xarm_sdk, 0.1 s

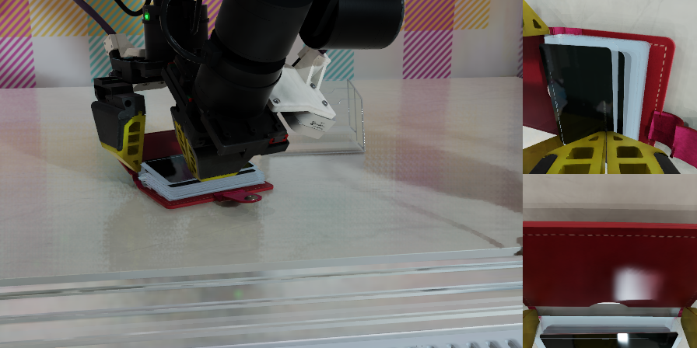R 261 47 24, -3 -2 -100, 45 -89 0, 93. L 199 33 28, 53 24 -81, -74 -34 -58, 0. Camera -373 65 197, 94 -14 -30, -14 -99 0
right.set_servo_cartesian([260.8, 46.8, 23.9, 179.9, 1.9, 26.9])
right.set_gripper_position(846)
left.set_servo_cartesian([199.4, 32.9, 27.7, -144.4, -0.6, -65.4])
left.set_gripper_position(0)

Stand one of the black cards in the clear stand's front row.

right.set_servo_cartesian([260.8, 44.8, 27.3, 179.8, 2.0, 26.4])
right.set_gripper_position(850)
left.set_servo_cartesian([192.7, 33.2, 16.1, -147.3, 0.4, -64.9])
